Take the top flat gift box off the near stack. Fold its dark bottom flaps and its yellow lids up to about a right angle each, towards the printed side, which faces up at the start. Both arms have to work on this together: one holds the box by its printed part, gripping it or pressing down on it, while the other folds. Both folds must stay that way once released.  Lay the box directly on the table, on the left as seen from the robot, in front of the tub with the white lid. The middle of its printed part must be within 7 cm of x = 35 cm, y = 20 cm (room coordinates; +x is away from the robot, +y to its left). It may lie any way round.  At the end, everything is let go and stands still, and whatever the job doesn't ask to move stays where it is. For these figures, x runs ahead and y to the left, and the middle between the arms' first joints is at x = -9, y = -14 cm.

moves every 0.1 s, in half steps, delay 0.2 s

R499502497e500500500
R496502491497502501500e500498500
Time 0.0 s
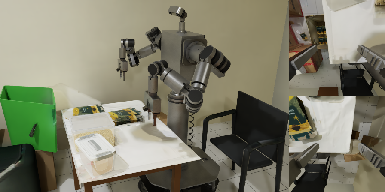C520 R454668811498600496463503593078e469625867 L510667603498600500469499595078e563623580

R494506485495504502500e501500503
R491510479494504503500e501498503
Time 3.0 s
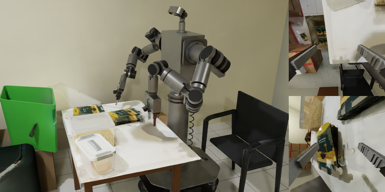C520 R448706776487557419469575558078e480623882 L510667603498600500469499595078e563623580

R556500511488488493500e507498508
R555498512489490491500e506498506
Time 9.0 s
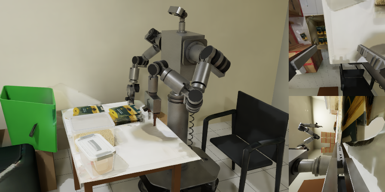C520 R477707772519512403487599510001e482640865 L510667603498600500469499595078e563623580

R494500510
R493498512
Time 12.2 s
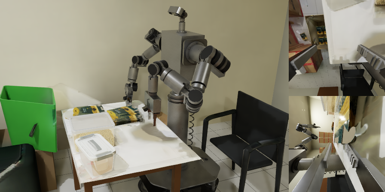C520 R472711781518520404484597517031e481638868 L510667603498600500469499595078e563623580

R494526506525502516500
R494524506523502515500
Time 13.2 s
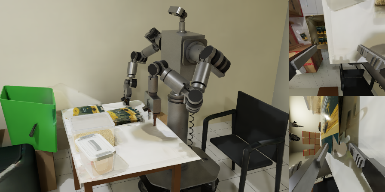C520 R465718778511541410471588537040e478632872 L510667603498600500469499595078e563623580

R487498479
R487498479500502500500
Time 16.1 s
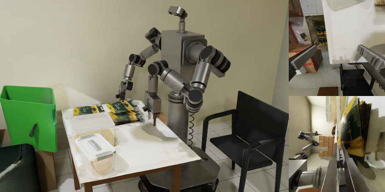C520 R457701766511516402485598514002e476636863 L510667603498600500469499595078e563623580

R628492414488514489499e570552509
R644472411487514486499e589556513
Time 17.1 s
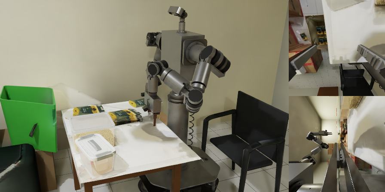C520 R505683737492501400500600501002e513653869 L510667603498600500469499595078e563623580

hold
hold
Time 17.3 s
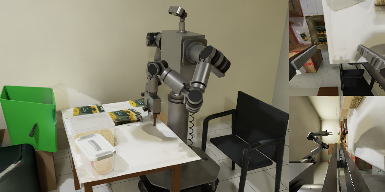C520 R505683737492501400500600501002e513653869 L510667603498600501469499595078e563623580

L499506511504502500500e499504502
L495520538515510497500e496514511
L490536575531518494500e490526522
L484546610547522494500e489536533
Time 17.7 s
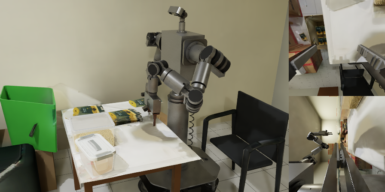C520 R505683737492501400500600501002e513653869 L510668606499600505472495596078e563624581

L480546642559524496500e487546543
L476536665569524500500e490552551
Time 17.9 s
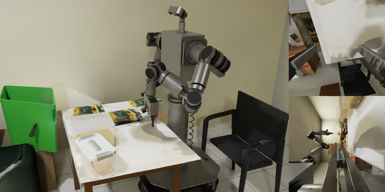C520 R505683737492501400500600501002e513653869 L507675622503596528483473595078e561629586

L473520680578518504500e490554559
L466502680582510509500e496556564
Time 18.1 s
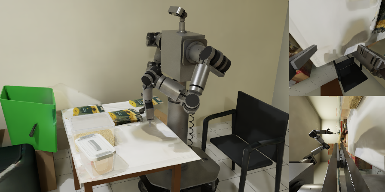C520 R505683737492501400500600501002e513653869 L505678635506588546489454588078e560633590

L454486669582500514500e498554570
L446474651577490513500e501550572
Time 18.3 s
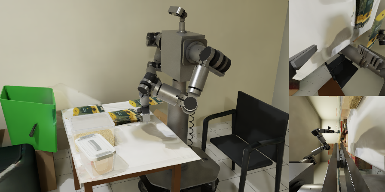C520 R505683737492501400500600501002e513653869 L501678655506570571496429570078e559639597

L440466629571482512500e501544572
L439468601562474512500e506538567
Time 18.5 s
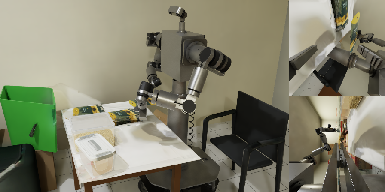C520 R505683737492501400500600501002e513653869 L493675675498540592499408540078e559646607

L442476575551472508500e507532561
L447486553539474504500e503522552
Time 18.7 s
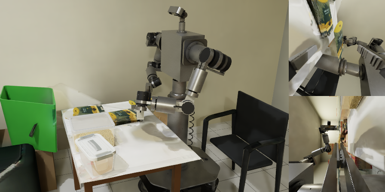C520 R505683737492501400500600501002e513653869 L488672683489523597500403523078e560649612

L461492533527480501500e504514539
L477496517516488500500e502508522
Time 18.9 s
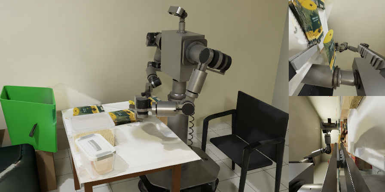C520 R505683737492501400500600501002e513653869 L482671689479507598501400508078e560652617

L493500505505494498500e502504508
hold
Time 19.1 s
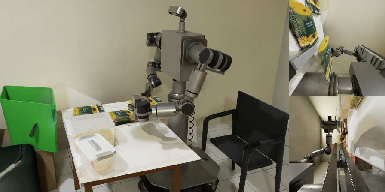C520 R505683737492501400500600501002e513653869 L480670691474501597500400501078e561653620

hold
hold
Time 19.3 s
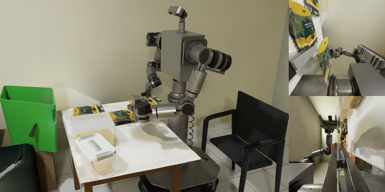C520 R505683737492501400500600501002e513653869 L480670691473501596500400501078e561653621

hold
L497506510
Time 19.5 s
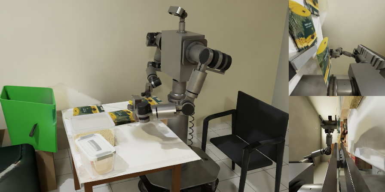C520 R505683737492501400500600501002e513653869 L479670692473501596500400501078e561653621

L496512520
L494512524
L494512524
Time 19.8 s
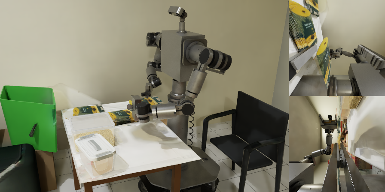C520 R505683737492501400500600501002e513653869 L479671693473501596500400500078e560653622

L494512524
L495512522500502500500
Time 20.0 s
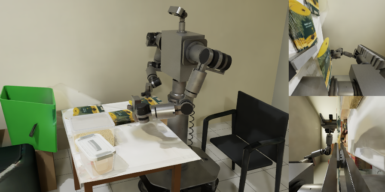C520 R505683737492501400500600501002e513653869 L478673696473501596499400500078e559653624

L495508522e484490505
L494508524
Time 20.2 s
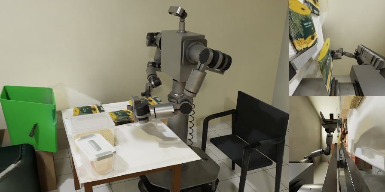C520 R505683737492501400500600501002e513653869 L478675698473501596499400501078e558653625

L495504525
L497500526
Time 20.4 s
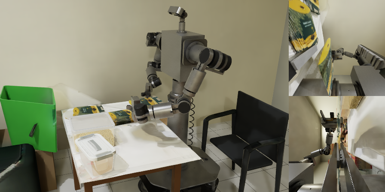C520 R505683737492501400500600501002e513653869 L477676701474501597499400501078e556652626

L497498526
L495496525
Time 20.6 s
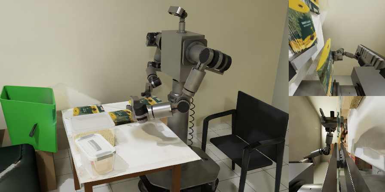C520 R505683737492501400500600501002e513653869 L477675704474501597500400501078e555652628

L497486517e500500491
L501476510e506502481
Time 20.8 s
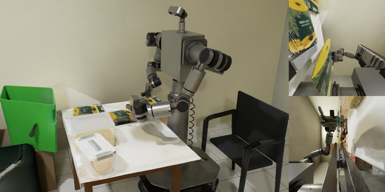C520 R505683737492501400500600501002e513653869 L476675706474501597500400501078e555652628

L506478506
L509478505
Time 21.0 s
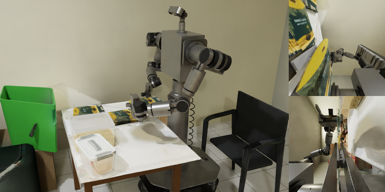C520 R505683737492501400500600501002e513653869 L476672708474501597500400501078e556652627

L511478504
L514480503
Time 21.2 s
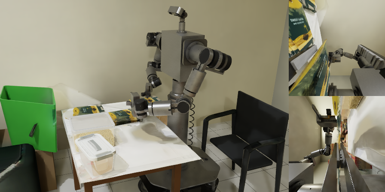C520 R505683737492501400500600501002e513653869 L477670709474500597499400500078e557653626

L516488504
L513492505
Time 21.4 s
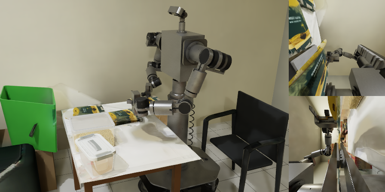C520 R505683737492501400500600501002e513653869 L479667709474500597499400500078e559654625

L497500498
L483506490
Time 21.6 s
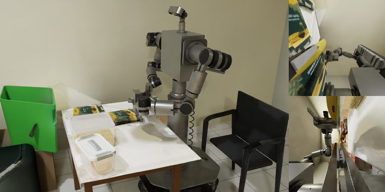C520 R505683737492501400500600501002e513653869 L480666710474500597500400500078e560654624

L483510490
L484516491e478486495
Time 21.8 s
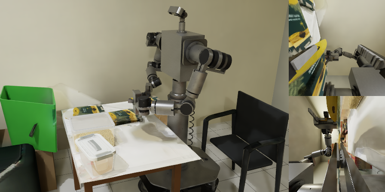C520 R505683737492501400500600501002e513653869 L479668708474501597499400501078e559654625

L490520492e482488495
L497522494
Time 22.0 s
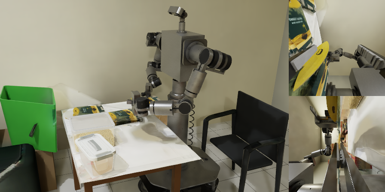C520 R505683737492501400500600501002e513653869 L477669708474501597500400501078e557652624

L502526497
L505524498
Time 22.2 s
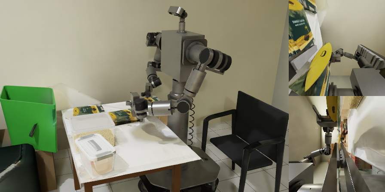C520 R505683737492501400500600501002e513653869 L477673707474501597500400501078e556651625

L513520498
L521516500
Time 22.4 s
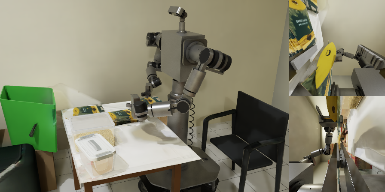C520 R505683737492501400500600501002e513653869 L477675707474501597499400501078e556652625

L513512501
R491500495 L514506503501498498500
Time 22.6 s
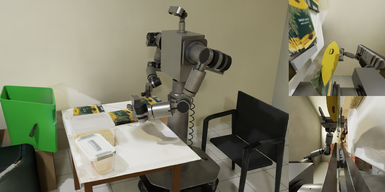C520 R505683737492501400500600501002e513653869 L479677707474501597499400501078e557652626

R483500493 L522502505501496498500
R479500493 L527502506498494499500e540518481
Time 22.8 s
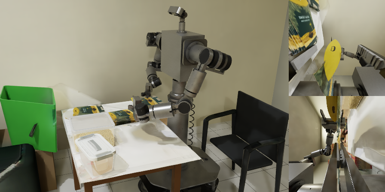C520 R504682736492501400500600501002e513653869 L480677707474500596499400500078e559654625

R477500492 L525502505e540516481
R475500491 L527500506500496500500
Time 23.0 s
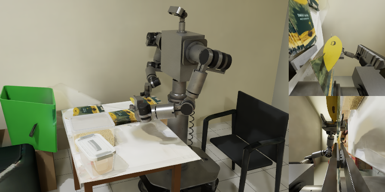C520 R502682736492500400500600500002e511653868 L483677708471501596499400501078e563656624

R474500490 L526500507500494500500
R474500490 L527502508500494500500
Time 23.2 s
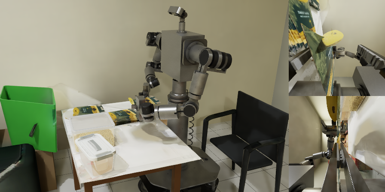C520 R499682735492500400500600500002e509653867 L486677708470501595499400501078e568657623

R479500493 L522502505
R479500493 L522500505500496500500
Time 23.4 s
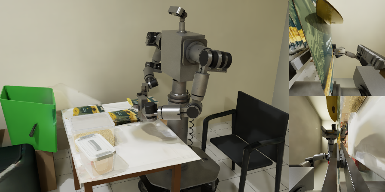C520 R496682733492501400500600501002e507653866 L489677709468501595499400501078e572659622

R475500491 L525500505500494500500
R474498490 L527502506501494498500
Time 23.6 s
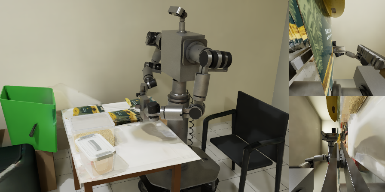C520 R494682733492501400500600501002e505653865 L491677710466501594499400501078e575660622

R478500490 L522502505501494498500
R477500492 L522500505
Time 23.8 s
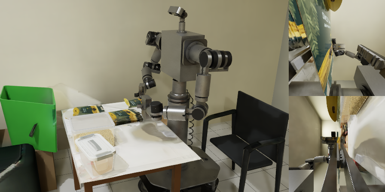C520 R491682732492501400500600501002e503653864 L494677710464501593499400500078e579661622

R475498491 L527500506500496500500
R474498490 L527502506500494500500
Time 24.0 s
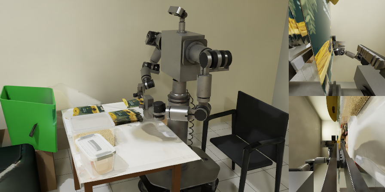C520 R489682731492501400500600501002e501653862 L496677711463501593499400500078e583662621

R477500492 L522502505500494500500
R482500492 L522500505
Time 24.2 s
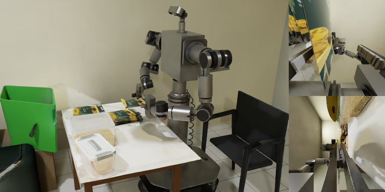C520 R486682730492501400500600501002e499652861 L499677712461501592499400500078e586663621

R482500492 L524498506500496500500
R489500496 L521492507
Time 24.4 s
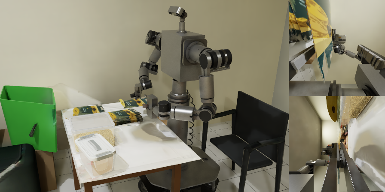C520 R484682729492501400500600501002e498652860 L501677712459501591499400500078e590663621

L521486507
L514490503
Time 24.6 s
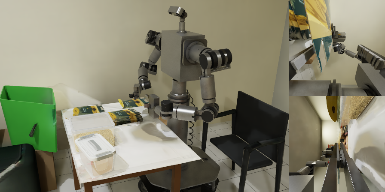C520 R482682728492501400500600501002e497652860 L504675713458501591499400500078e593663620

L504486500
L502478501
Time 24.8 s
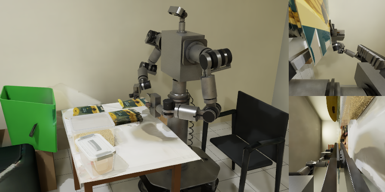C520 R482682728492501400500600501002e497652860 L505674714458501591499400500078e594663619

L497474501
L492474498
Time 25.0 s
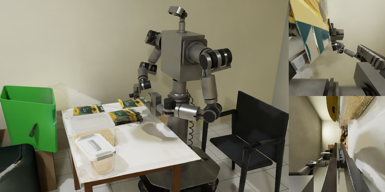C520 R482682728492501400500600501002e497652860 L506672714458501591498400500078e594663618

L490476494
L488478493
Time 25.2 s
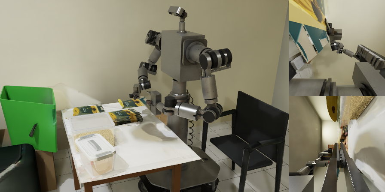C520 R482682728492501400500600501002e497652859 L505669713458501591498400500078e592662617

L485480494
L482480495
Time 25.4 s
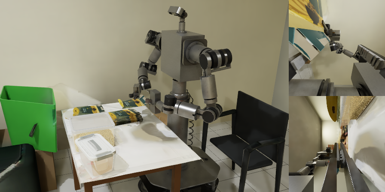C520 R482682728492501400500600501002e497652859 L504667713458501591498400500078e591662616

L482486495
L485492494
